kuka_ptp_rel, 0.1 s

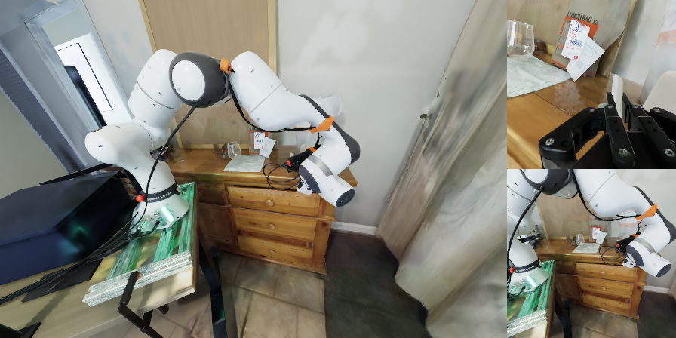R joints -28 51 2 -92 71 81 20, 606 -8 66, 12 99 -3, 96 -11 25, 13. Camera 232 -582 371, 24 86 -46, 94 -32 -10

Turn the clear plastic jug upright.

PTP_REL {A1 -0.06, A2 -0.84, A3 -0.26, A4 -0.50, A5 0.00, A6 -0.35, A7 0.21}
GRIP(0.3)
